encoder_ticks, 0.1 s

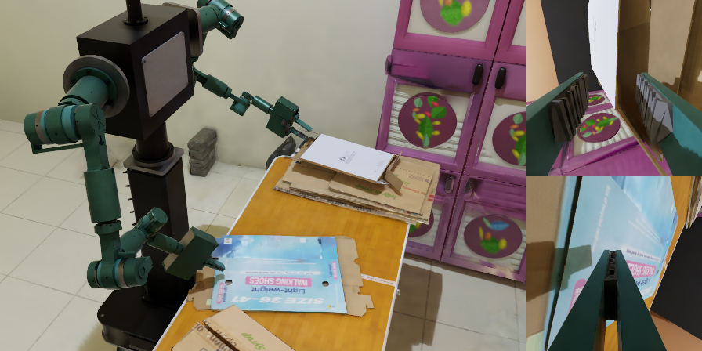R joints -78 62 5 -102 -34 56 -12, 252 -170 55, 56 48 -67, 51 44 74, 0. L joints 114 91 -121 -76 57 -32 33, 307 581 141, 93 -16 -34, -34 6 -94, 40. Camera 789 -1239 1211, -29 77 -56, 94 35 0
1155,2755,2107,886,1656,2680,1916,0,3346,3080,667,1186,2691,1680,2428,40

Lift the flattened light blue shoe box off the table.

1137,2769,2117,950,1613,2630,1957,0,3343,3082,664,1190,2690,1679,2430,40
